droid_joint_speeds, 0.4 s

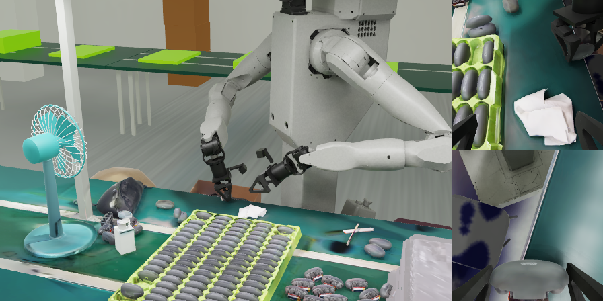R joints -33 -43 75 108 30 8 80, 315 -69 18, -29 11 -95, 36 93 0, 68. L joints -45 35 -9 -137 4 31 15, 277 126 131, 59 -52 -62, -69 -72 -6, 89. Camera 964 1699 890, -32 -88 -34, -94 34 0

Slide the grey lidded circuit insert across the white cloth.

[0.00, 0.00, 0.00, 0.00, 0.00, 0.00, 0.00, 0.32, 0.00, 0.00, 0.00, 0.00, 0.00, 0.00, 0.00, 0.01]
